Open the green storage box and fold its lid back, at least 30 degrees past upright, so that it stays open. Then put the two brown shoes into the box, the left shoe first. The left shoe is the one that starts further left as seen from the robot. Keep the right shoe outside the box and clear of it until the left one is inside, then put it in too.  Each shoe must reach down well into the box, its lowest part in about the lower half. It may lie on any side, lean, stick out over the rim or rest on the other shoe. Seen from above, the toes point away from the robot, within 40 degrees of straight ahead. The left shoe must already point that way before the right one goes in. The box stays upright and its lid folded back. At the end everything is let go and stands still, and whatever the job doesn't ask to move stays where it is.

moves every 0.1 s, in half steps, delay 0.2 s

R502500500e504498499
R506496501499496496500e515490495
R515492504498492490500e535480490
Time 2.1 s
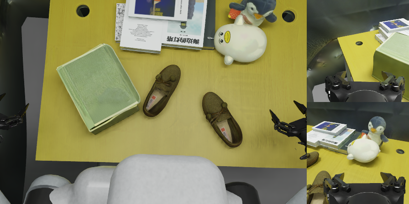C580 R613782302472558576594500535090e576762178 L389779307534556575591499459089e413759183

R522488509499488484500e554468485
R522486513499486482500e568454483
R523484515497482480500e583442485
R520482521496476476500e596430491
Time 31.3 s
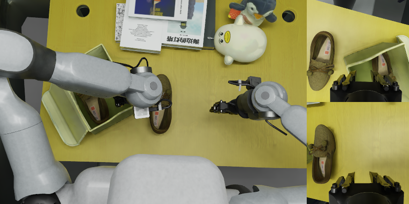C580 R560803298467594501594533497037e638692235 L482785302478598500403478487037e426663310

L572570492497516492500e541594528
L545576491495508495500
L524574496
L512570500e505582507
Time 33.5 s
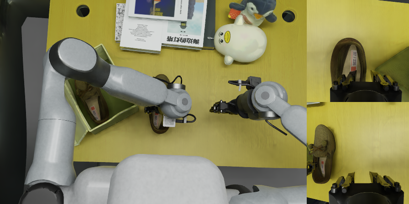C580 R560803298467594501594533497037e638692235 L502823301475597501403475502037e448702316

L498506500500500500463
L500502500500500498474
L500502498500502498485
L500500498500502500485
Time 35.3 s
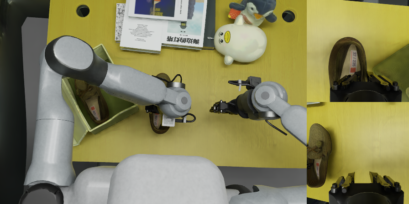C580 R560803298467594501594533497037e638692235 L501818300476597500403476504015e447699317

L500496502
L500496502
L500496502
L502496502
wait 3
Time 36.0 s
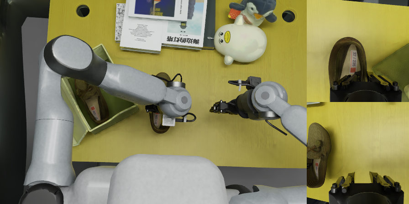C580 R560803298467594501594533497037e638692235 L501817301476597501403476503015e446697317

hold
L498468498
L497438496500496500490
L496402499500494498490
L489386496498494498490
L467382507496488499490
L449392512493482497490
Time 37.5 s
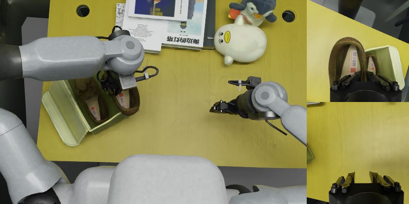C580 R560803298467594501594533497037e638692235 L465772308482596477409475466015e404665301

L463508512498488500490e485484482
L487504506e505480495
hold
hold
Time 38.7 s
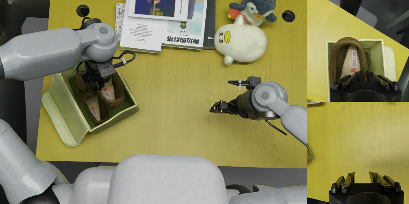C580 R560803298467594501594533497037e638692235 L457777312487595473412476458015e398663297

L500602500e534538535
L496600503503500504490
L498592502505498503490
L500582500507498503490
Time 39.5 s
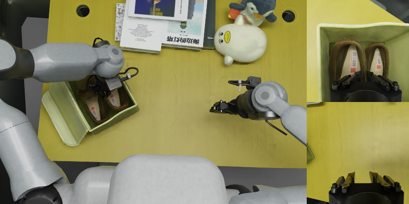C580 R560803298467594501594533497037e638692235 L458813313486597478412478457015e407680308

L500534500509500507490
L498532498509500507490
L500520498507500503490e505520503
L497508496e496512499
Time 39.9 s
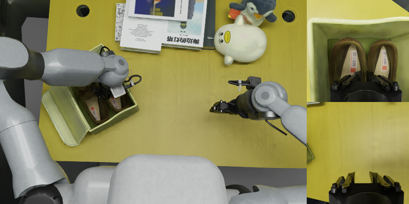C580 R560803298467594501594533497037e638692235 L458822313483597485413478456015e411685310

L499502496
hold
hold
L500500498500498500514
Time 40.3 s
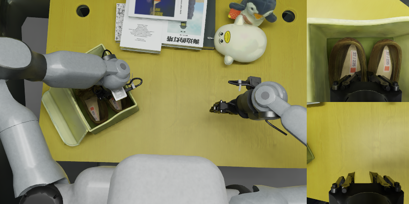C580 R560803298467594501594533497037e638692235 L458823313482597487413478455015e412687310

L500500498500498500512
L500500498498500500510
hold
hold
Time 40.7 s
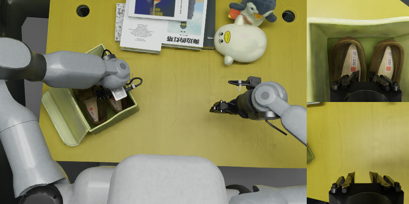C580 R560803298467594501594533497037e638692235 L458823313482597487413478455025e412687310

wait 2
L500476502
L502450502
L507426507
L509418505
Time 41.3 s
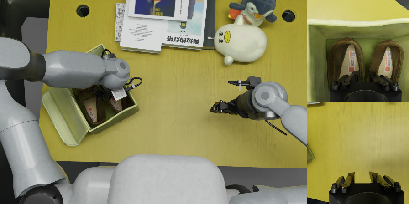C580 R560803298467594501594533497037e638692235 L458821312481597486414477455025e411685310

L509394507
L511376506
L502380524504502497540
L489392534505502495540
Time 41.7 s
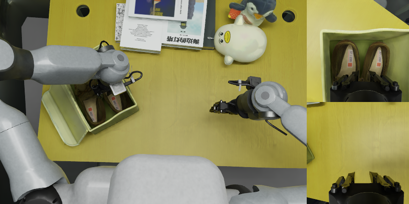C580 R560803298467594501594533497037e638692235 L458802313481597485414476455025e407674306

L470418551507500493540
L460434565507500491533
L456452564505498491522
L461460559507498493510
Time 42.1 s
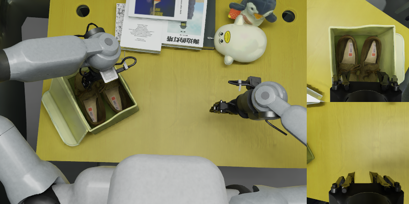C580 R560803298467594501594533497037e638692235 L455783320485598488413481455073e399663298

L477478532
L492490513
hold
hold
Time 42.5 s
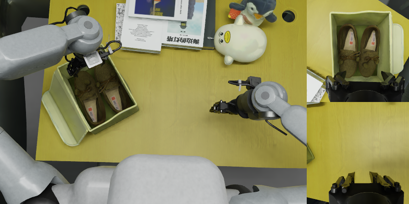C580 R560803298467594501594533497037e638692235 L449777329489599491412486454088e392662292

hold
hold
hold
hold
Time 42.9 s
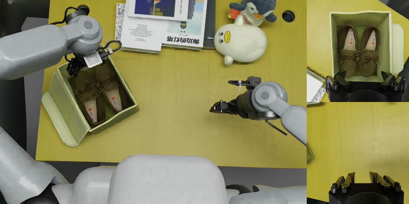C580 R560803298467594501594533497037e638692235 L449776329489599491412486454088e392662292

hold
hold
hold
hold
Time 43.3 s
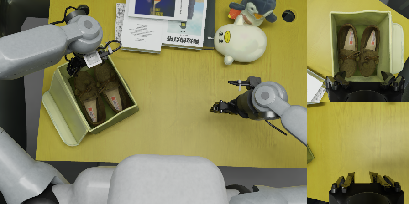C580 R560803298467594501594533497037e638692235 L449776330489599491412486454088e392661292

hold
hold
hold
hold
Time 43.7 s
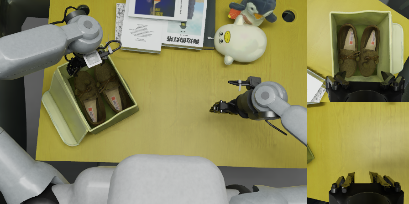C580 R560803298467594501594533497037e638692235 L449776330489599491412486454088e392661292

done
